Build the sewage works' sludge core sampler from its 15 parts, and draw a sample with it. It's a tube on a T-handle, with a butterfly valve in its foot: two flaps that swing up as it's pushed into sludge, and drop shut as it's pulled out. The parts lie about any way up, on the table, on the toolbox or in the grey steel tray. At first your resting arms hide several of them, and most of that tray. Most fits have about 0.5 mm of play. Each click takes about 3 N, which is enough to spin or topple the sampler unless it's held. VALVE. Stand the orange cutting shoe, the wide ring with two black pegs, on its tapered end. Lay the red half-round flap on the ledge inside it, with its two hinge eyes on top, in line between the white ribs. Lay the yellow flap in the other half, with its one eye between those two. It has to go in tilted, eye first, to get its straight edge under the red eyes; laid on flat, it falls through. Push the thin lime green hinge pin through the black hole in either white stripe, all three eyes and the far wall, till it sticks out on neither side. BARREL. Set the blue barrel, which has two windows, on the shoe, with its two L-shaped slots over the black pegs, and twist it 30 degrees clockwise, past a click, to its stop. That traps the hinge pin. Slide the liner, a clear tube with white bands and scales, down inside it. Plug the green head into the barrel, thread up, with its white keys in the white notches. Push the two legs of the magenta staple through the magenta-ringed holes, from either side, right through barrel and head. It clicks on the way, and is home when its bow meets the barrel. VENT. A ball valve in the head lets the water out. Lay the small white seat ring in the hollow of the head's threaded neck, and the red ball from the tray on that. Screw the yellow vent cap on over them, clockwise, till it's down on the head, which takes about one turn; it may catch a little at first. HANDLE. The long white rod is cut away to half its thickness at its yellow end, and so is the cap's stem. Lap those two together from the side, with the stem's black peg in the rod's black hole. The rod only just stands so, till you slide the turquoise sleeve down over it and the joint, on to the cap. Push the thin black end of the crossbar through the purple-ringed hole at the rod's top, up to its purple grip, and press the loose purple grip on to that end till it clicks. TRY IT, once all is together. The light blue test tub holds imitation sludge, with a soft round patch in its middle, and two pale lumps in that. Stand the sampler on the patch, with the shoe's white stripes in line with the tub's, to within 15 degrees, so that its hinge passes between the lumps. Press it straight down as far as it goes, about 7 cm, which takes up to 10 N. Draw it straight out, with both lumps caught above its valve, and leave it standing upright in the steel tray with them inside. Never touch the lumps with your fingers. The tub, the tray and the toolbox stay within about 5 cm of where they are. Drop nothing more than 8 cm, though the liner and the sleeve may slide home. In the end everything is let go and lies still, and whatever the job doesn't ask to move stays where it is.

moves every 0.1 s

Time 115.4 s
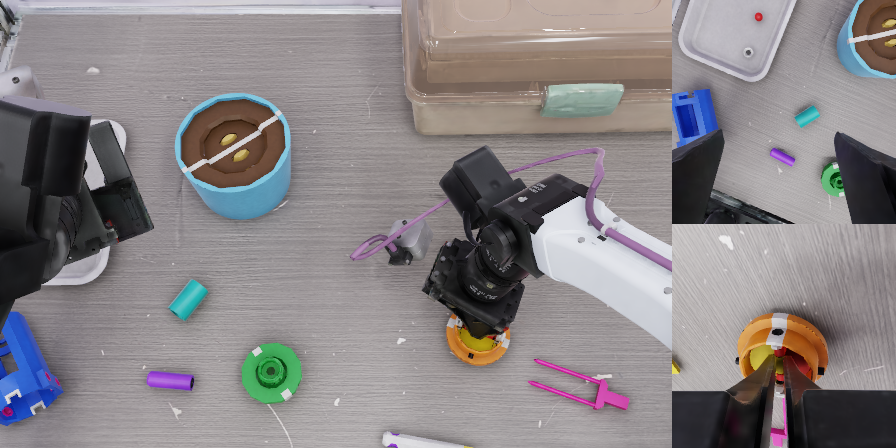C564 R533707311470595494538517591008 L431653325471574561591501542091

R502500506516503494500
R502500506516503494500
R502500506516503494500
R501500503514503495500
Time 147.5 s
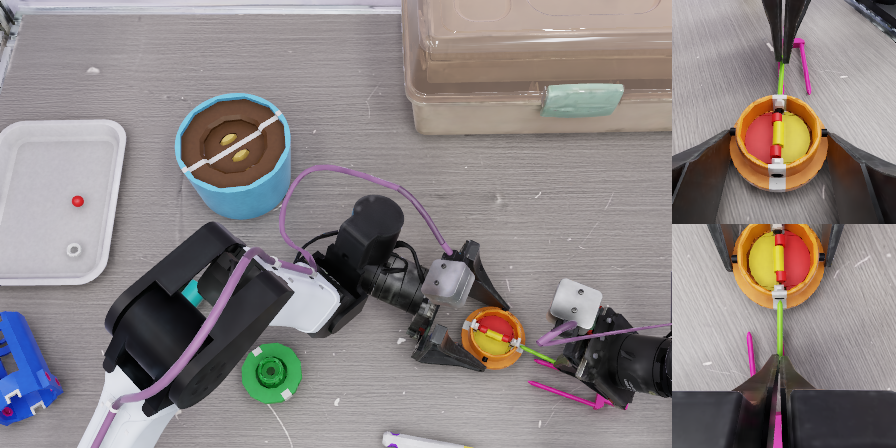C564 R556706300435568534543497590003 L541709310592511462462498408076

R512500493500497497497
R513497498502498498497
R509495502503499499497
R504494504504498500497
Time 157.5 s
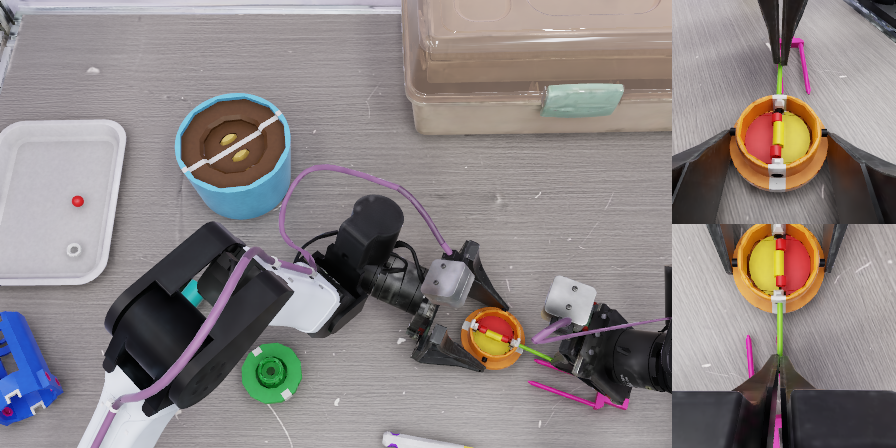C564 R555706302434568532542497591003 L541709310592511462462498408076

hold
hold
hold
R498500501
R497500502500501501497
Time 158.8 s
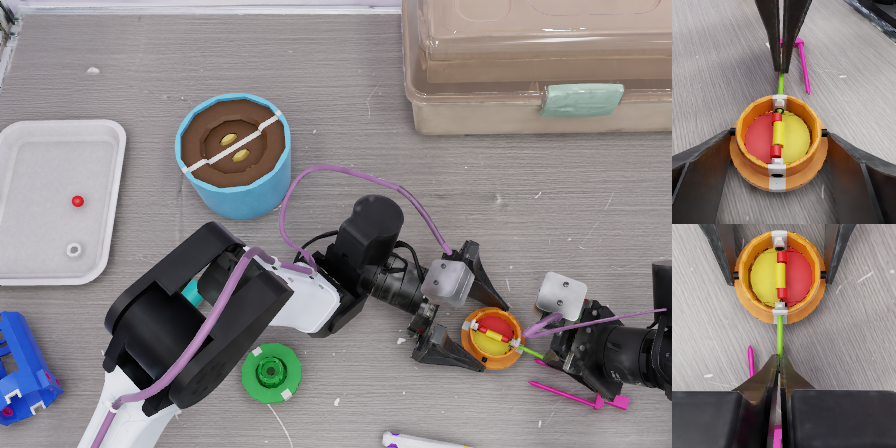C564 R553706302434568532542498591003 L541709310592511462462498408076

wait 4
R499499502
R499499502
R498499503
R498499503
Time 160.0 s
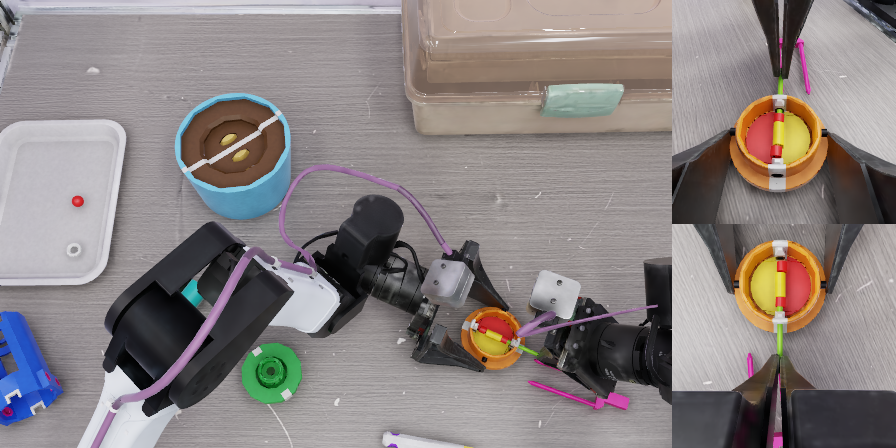C564 R551706303434568532541497591003 L541709310592511462462498408076

R499499502
hold
hold
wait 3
R499499503500501500497
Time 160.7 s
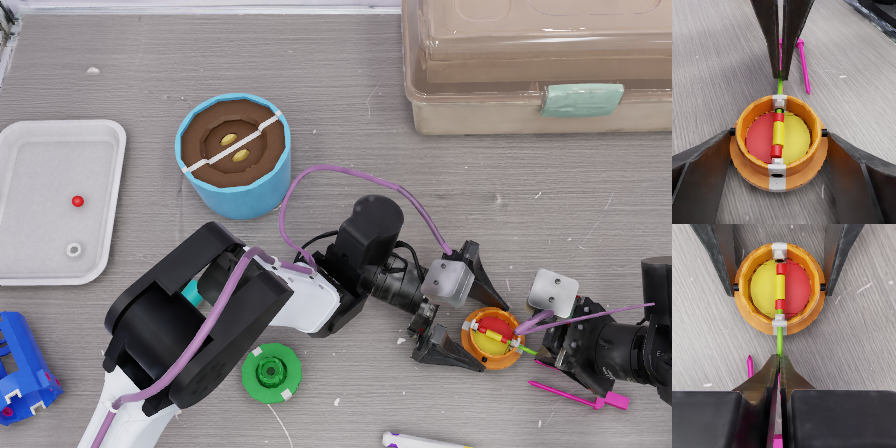C564 R551706303434568532542498591003 L541709310592511462462498408076

R497498504500502500497
R495498505
R494498505
R494498505
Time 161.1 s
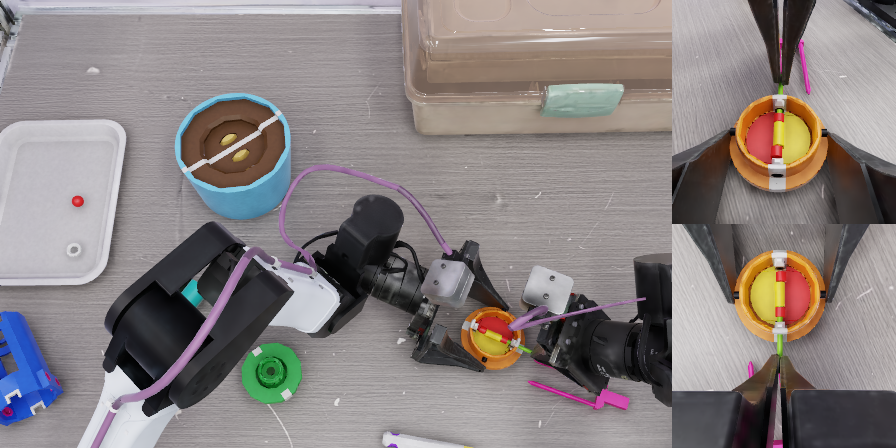C564 R549706304434568532542498591003 L541709310592511462462498408076

R494498505
R495498505
R495498504
R496498504
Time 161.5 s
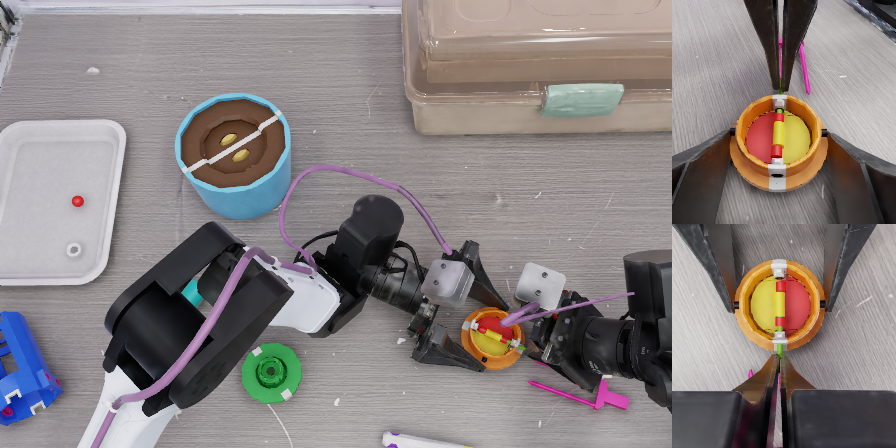C564 R548706305434568532543498590003 L541709310592511462462498408076

R496498504
R496498504
R495499503
R497499502
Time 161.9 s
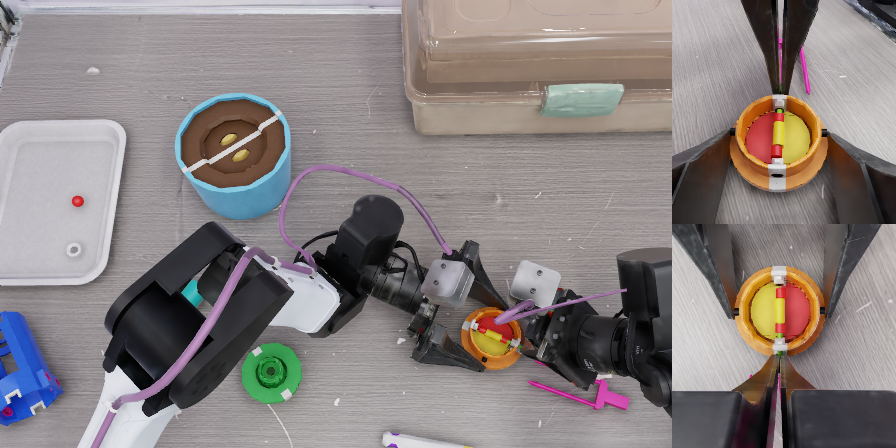C564 R547706305434568533543498590003 L541709310592511462462498408076

R498499502
hold
hold
hold
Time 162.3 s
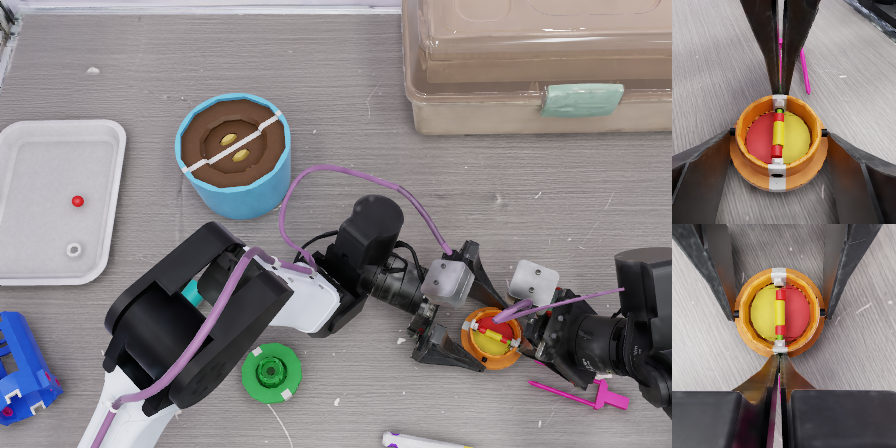C564 R546706305434568533543498590003 L541709310592511462462498408076

hold
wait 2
R500500500 L500500499500500500515
R501501499501501500497 L500500500500500500515
R501501499501501500514 L501500500500500500513
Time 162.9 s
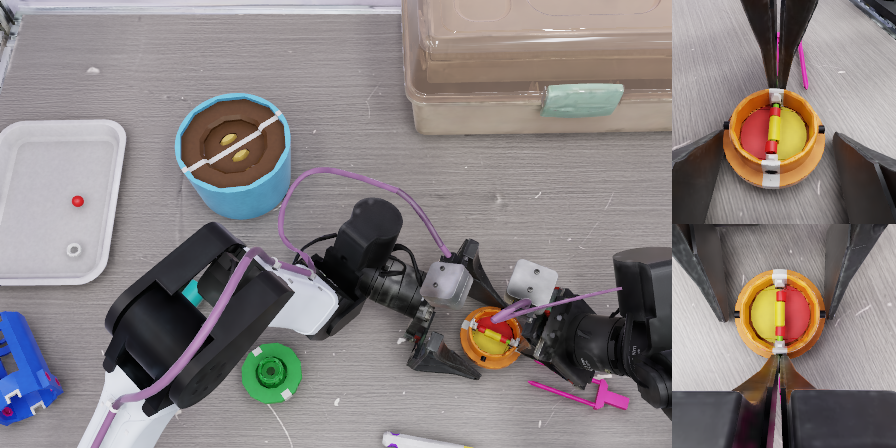C564 R546706306434568533543498590004 L541710310592512462462496407089

R502501499501501500511 L503494502502501498500
R502502498501501500509 L503495502
R503503496 L503495502
R503505494 L503495502
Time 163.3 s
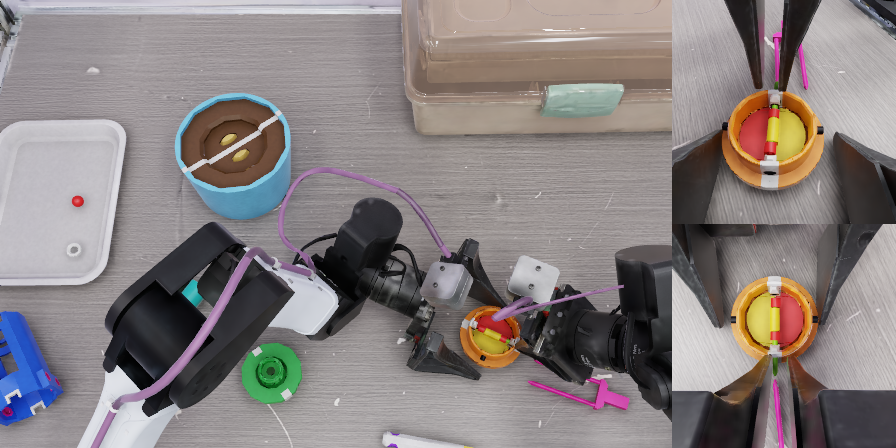C564 R546705307434566536544495590014 L541710310592512462462496407089

R503507493 L503495502
R503508493497500499500 L503495502
R503505496 L503495502
R502503498 L490493504501502498500
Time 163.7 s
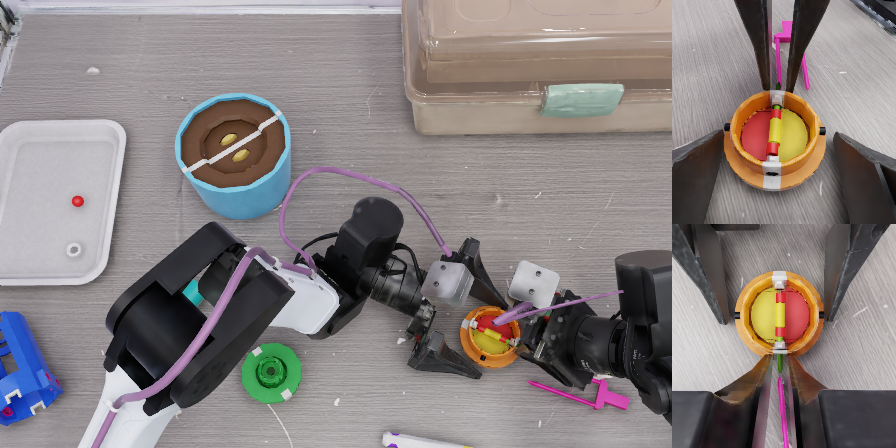C564 R546706306434566535544496590014 L541710310592512462462496407089

R502502499 L476490505500504499500
R506497492496499499500 L466487510500503500500
R510492484494499498500 L459483515499501501500
R511483487496499499500 L455476511495493505500
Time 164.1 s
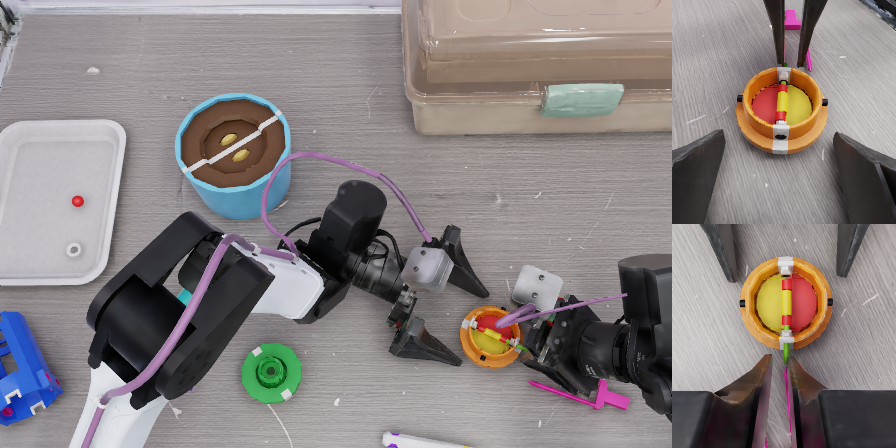C564 R548706303435569533545500589014 L534710315592513463463494407089

R509472495 L455470502492487509500
R504473503500500501518 L447459490488481513500
R499480506499502501518 L440450490486476517500
R497489503496503501532 L433446488484472519500
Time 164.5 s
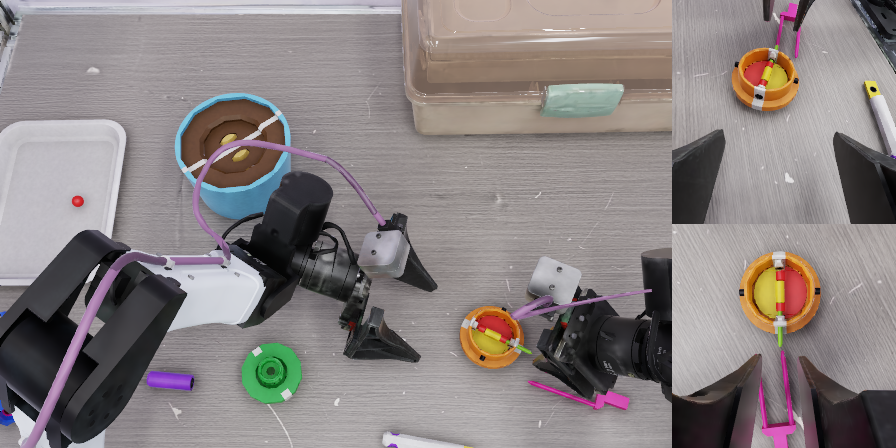C564 R550701303436569534547500588034 L518698314595522478482482403089

R497493502495504501520 L427448490483469520500
R497493504493506500533 L426455485480468521500
R497494504491507500520 L426463480477468522500
R497495503487512498532 L426467478476468522500
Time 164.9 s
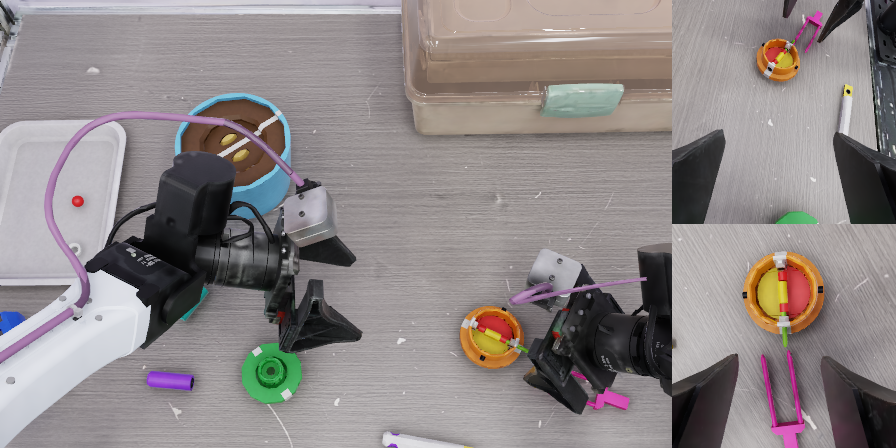C564 R550701303437571532551507586071 L497678314593536505516473405089

R499496502483516497520 L426469477475467521500
R498497502477523495516 L427463481477466520500
R499497503471530493500 L429456484480465518500
R498497504469534491500 L427460486481463517500
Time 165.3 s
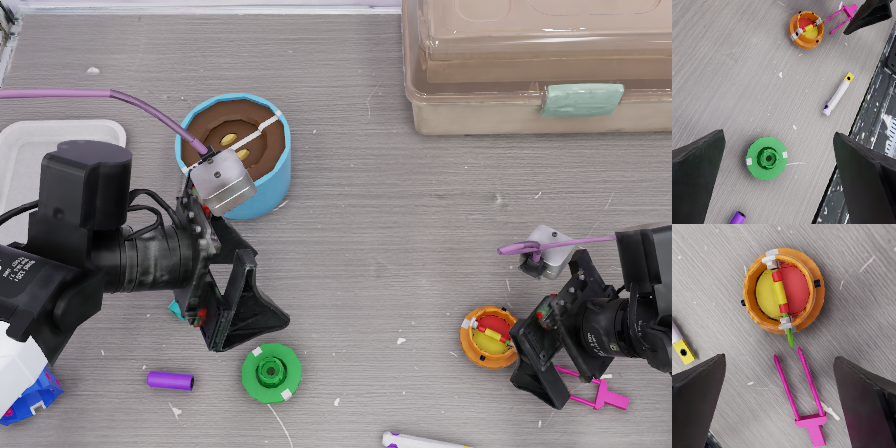C564 R548700303445579526567523571089 L476663313579554528551467421089

R498497505469537489500 L426467486482461517500
R498497504471539487500 L424487489482460516500
R498498503472540486500 L424502491484459515500
R499498503474541484500 L423522492484458514500
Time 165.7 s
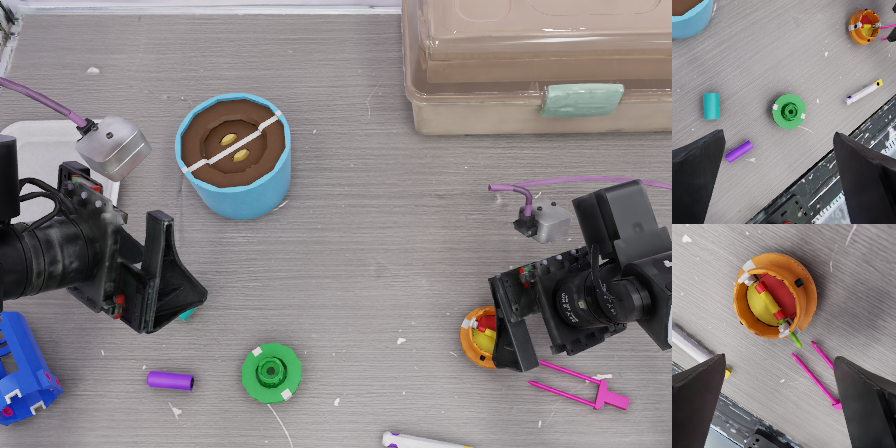C564 R545699305460590518587532537089 L453657313554570547582469453089

R499498503476542483500 L424534493485458514500
R500497504479543481500 L425541493485459513500
R500497504481543480500 L425550491484460513500
R500497505484543478500 L425552491483460512500
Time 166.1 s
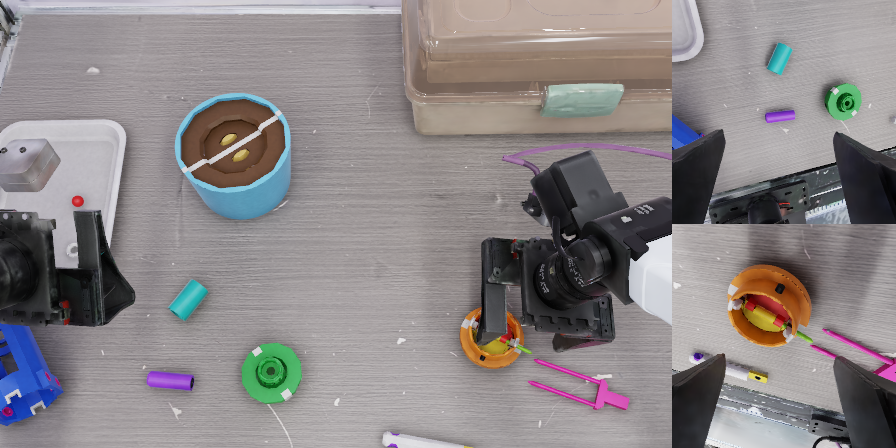C564 R542699307478597509597523496089 L430668312522583551597477495089

R499498506487542477500 L425551492483461512500
R497502506491533480500 L424551494484462512500
R496506505494525483500 L422550497485463512500
R500505503496516487500 L423549498486466512500
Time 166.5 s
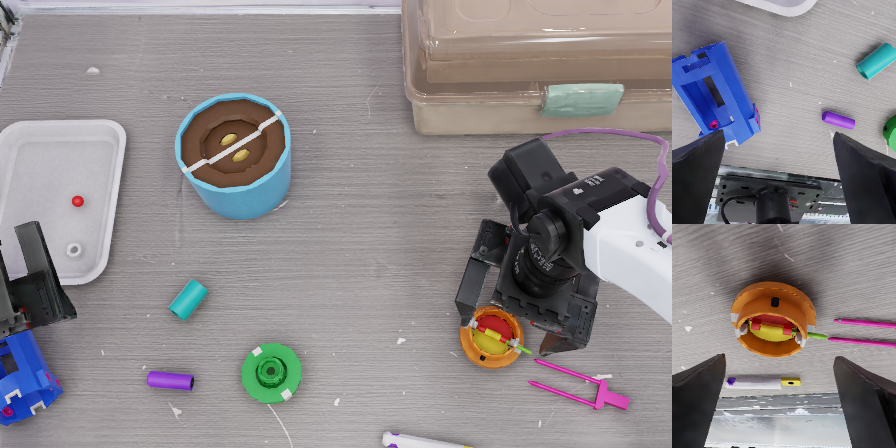C564 R539701310494600503594507466089 L408684308497594535593491534089

R503502502498510490500 L423548499487468512500
R505498503500505493500 L444547499489477508500
R505496503501503494500 L464546497492485504500
R504496503501501495500 L483531498497492502500
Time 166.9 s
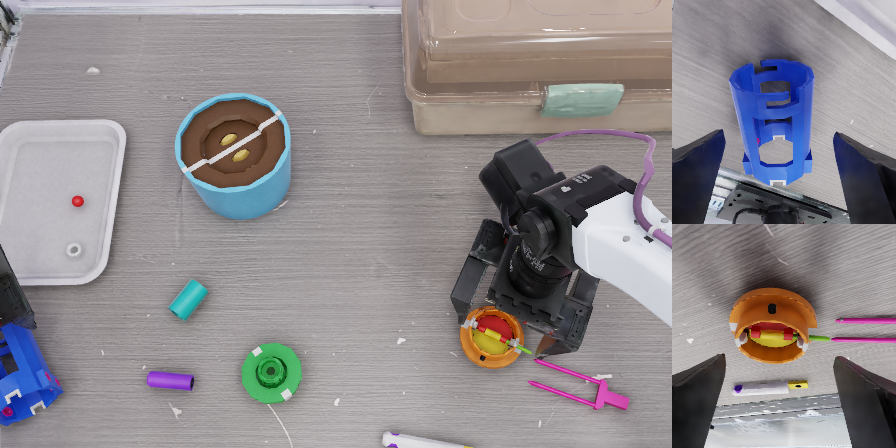C564 R539702310497600502592503460089 L393698307486597518584502554089

R504496503501501495500 L491516500500496502500
R503497502501500496500 L492505502503496503500
R503499500500500497500 L494502502503497503500
R503501498 L495503501502497502500
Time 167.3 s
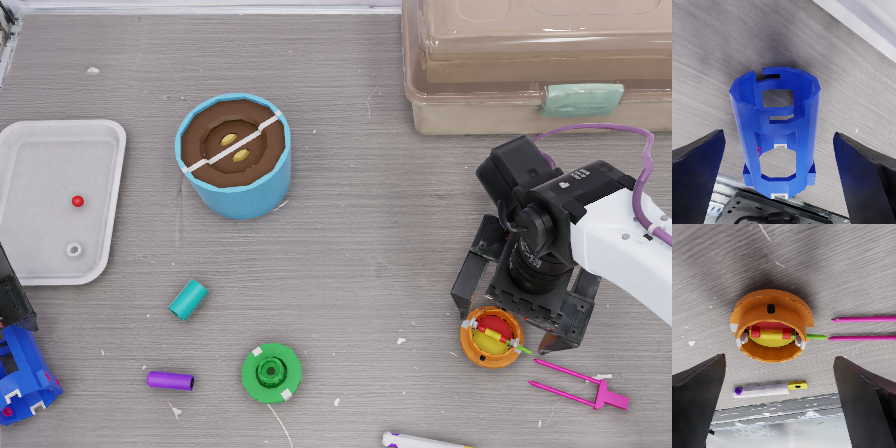C564 R540701311501600503591501460089 L392700308486597518584502555089

R502501499 L496503500502497502500
L497503499501497502500
L498502498
hold
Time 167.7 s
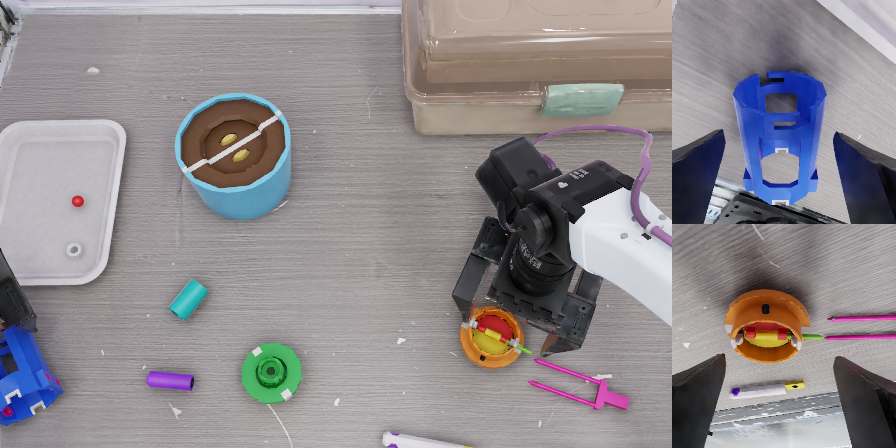C564 R540701311502600502591499460089 L391702307484597518582503557089

L499498501
L500497501
L500498500
hold
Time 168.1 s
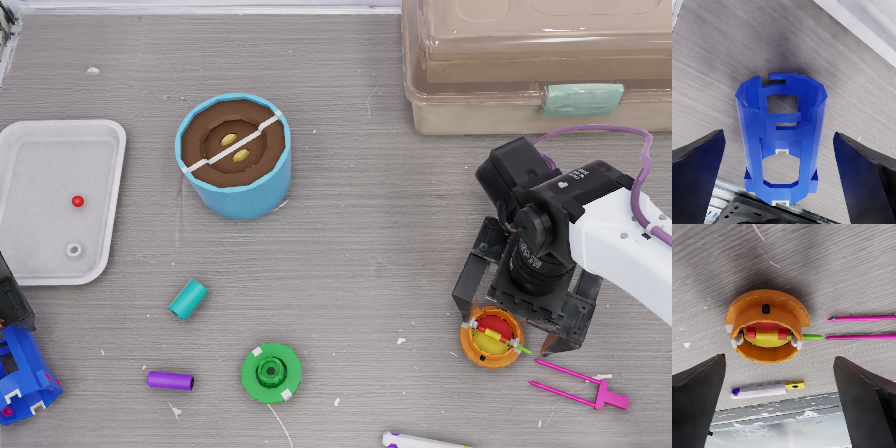C564 R540701311502600502591500460089 L391701308483597518582503557089

hold
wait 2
R498506502501501501500
R497513505502503501500
R497518504501504501500
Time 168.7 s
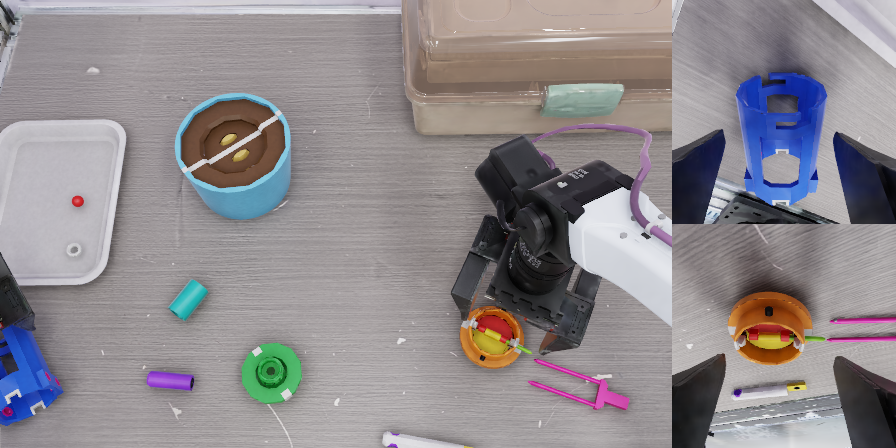C564 R539701312501600504591501459089 L391701308483597519582503557089

R499522502500504500500
R502521496498503499500
R504519493498502499500
R503513494
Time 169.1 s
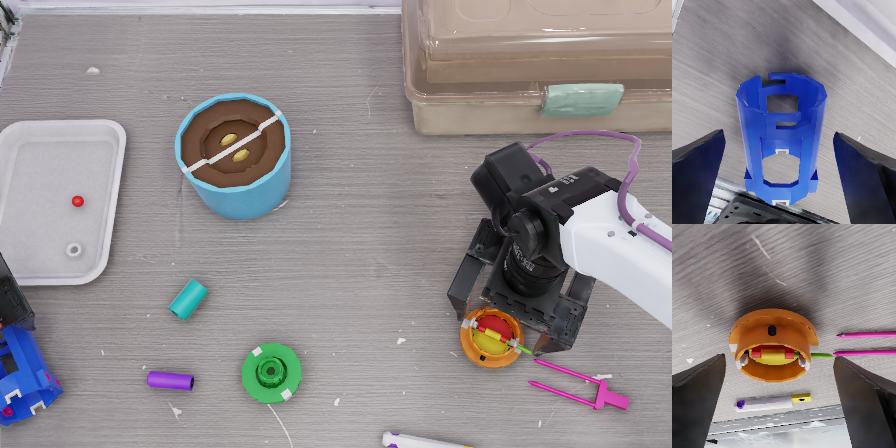C564 R539706312501600503591500458089 L391701308483597519582503557089

R503510495
R502508496499501500491
R502507496499501500491
R503507495498501499492
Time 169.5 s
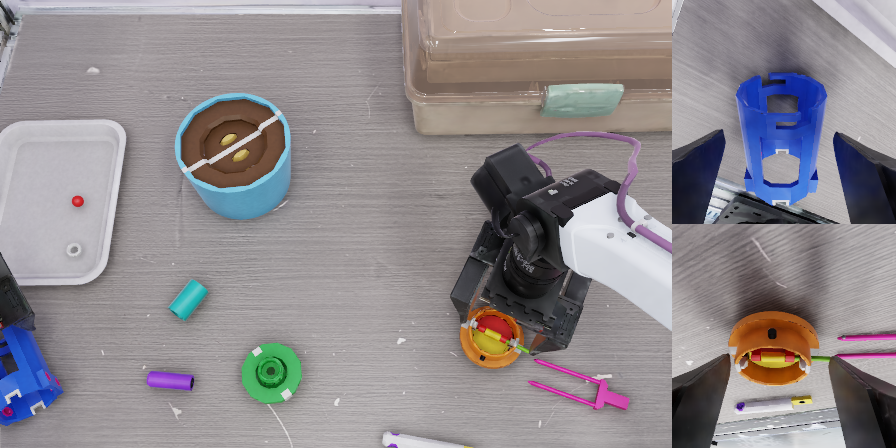C564 R539706312501600504591500458081 L391701308483597519582503557089

R503507495
R503506495
R502505496
R502503497
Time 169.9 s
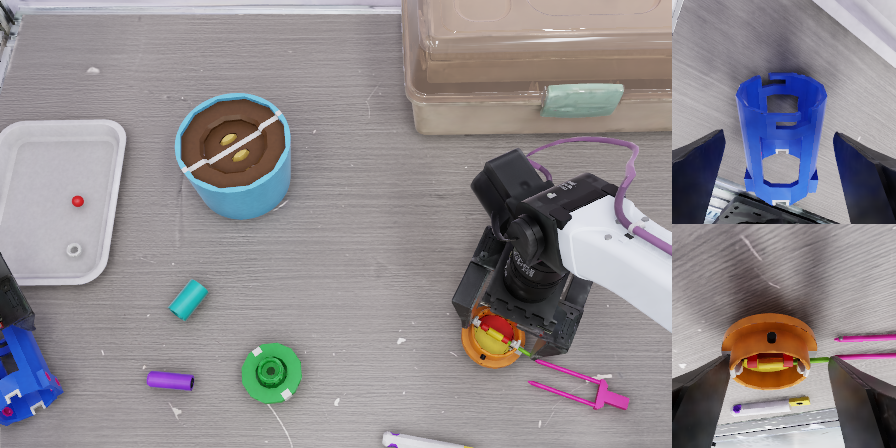C564 R540707311502600502590499457080 L391701308483597519582503557089

R501502499
R500501500500501500494
R499501500500501500494
R497501501500500500490
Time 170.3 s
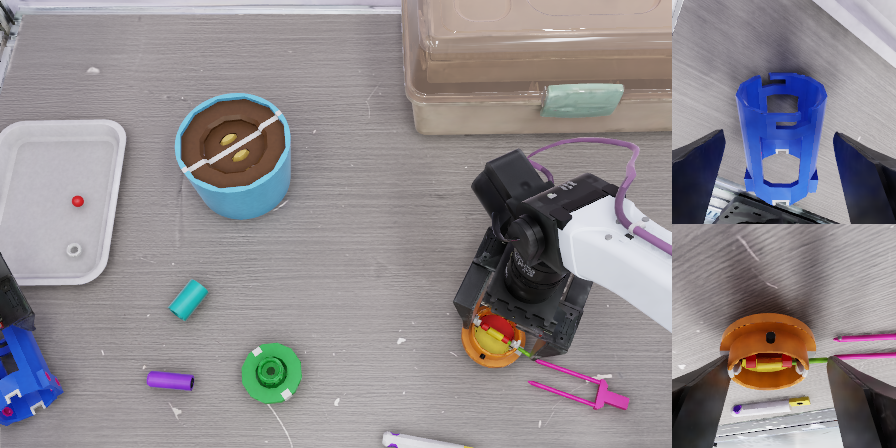C564 R540707311502600502590499456078 L391701308483597519582503557089

R496501502500500500491
R495501502500500500486
R494501502500499500487
R493501502500499500483
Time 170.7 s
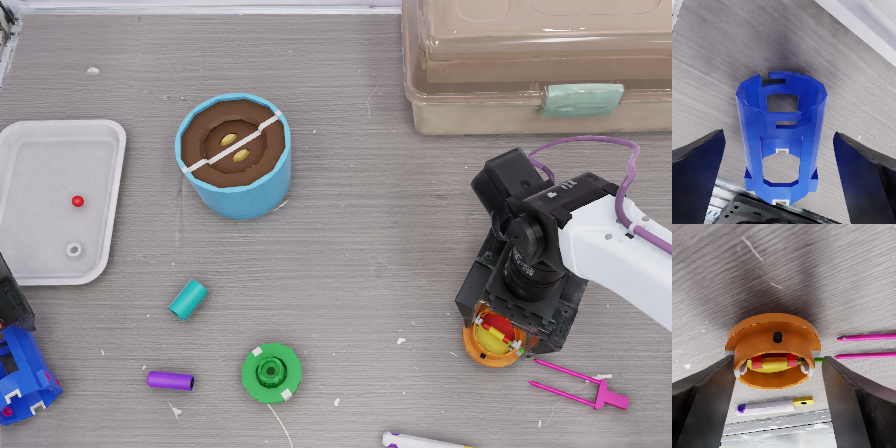C564 R539707311501600502589500455068 L391701307483597518582503557089

R494502502500498500488
R495502501499498499483
R495503501499498499484
R496503500499498499484
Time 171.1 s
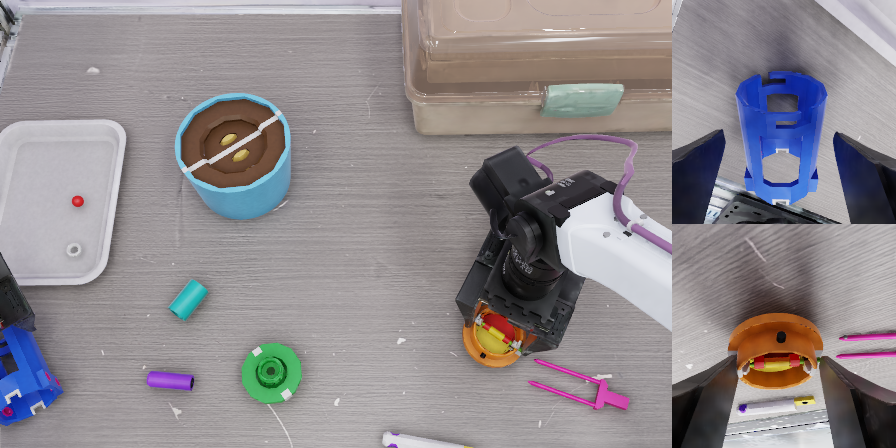C564 R539707312501600502589500455066 L391701307483597518582503557089

R496502500
R496502500
R496502500
R496502500
R496503500
R496503500
R496502500
R496502500
R496502500
R496502500
R496502500
R496502500
R496503500
R496502500
R496502500
R498502500
R501501500500500499490
R501501499500500499514
R500501499500500498514
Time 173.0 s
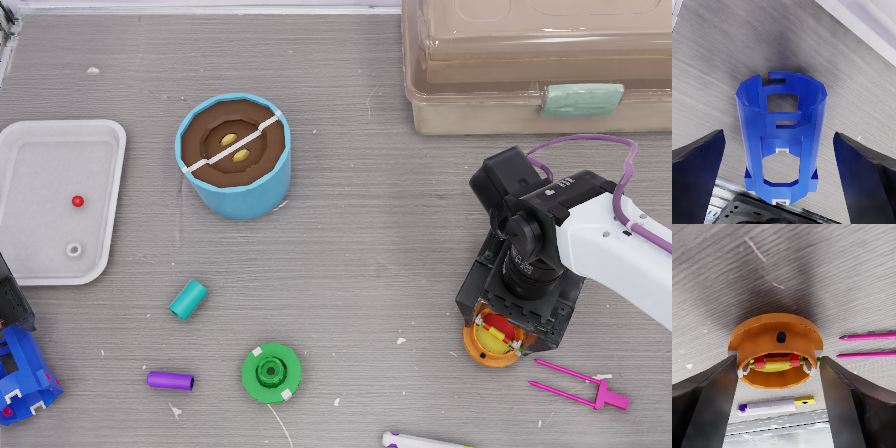C564 R539707312502600502589499455072 L391701307483597518582503557089

R500501499500500499513
hold
R500498501
R499497502
R499497502
R499497502
R499497502
R499497502
R499497502
R500497502
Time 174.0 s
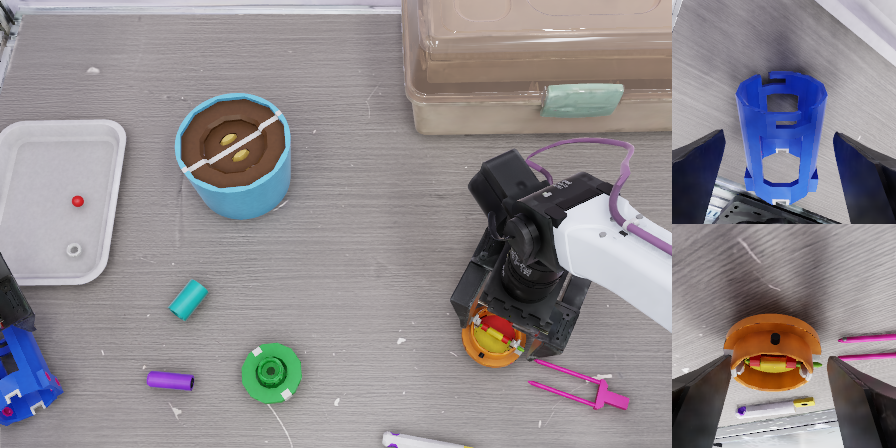C564 R539708311502600501589498454079 L391701307483597518582503557089

R500497502
R500497501
R500497501
R499498502
R499498502
R499498502
R499498501
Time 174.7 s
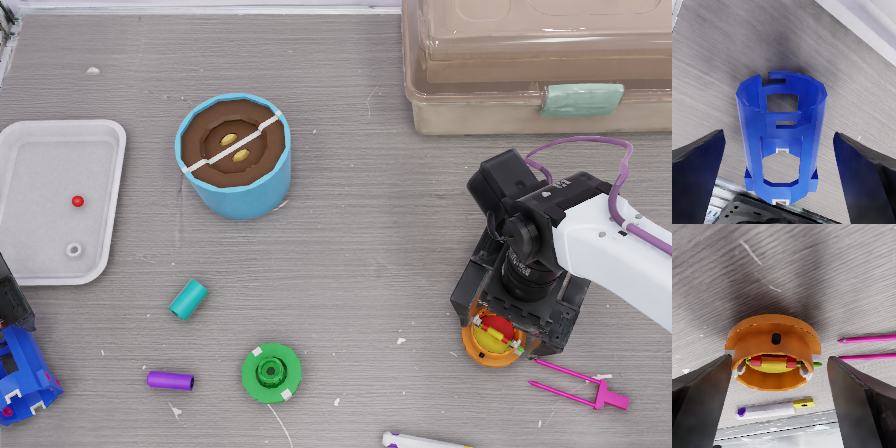C564 R539708311503600502589498455079 L391701307483597518582503557089

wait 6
R499500500500504501500
R498500501500509502500
R500502500500510501500
R502503498499511501500
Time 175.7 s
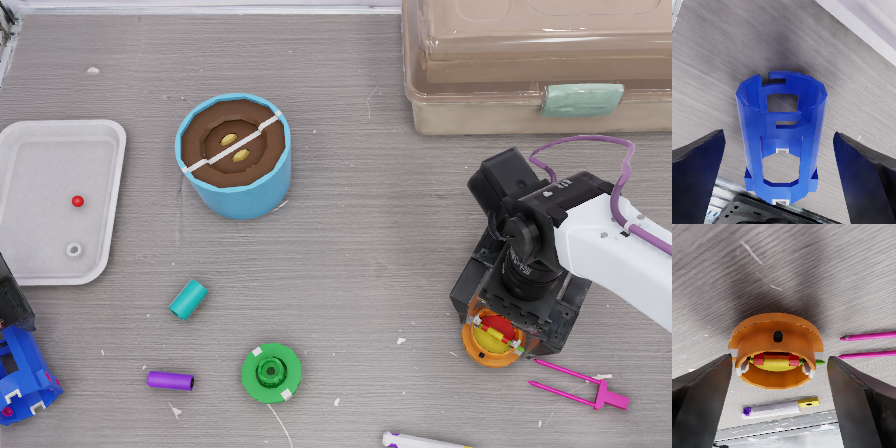C564 R539707312503600502587499451079 L391701307483597518582503557089

R502504498499508501500
R503505497499506501500
R503505497498504501500
R503506496498504501500
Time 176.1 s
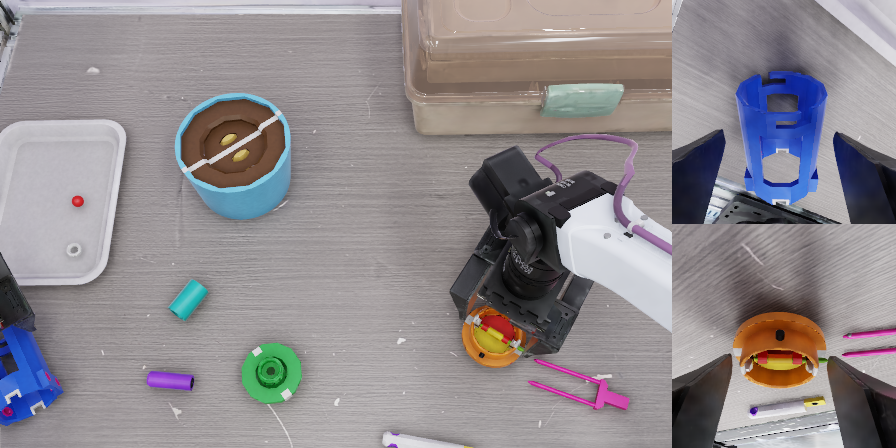C564 R539707313502600503585500448079 L391701307483597518582503557089

R503506496498503501500
R503506495498503500500
R503505495498502500500
R502503497
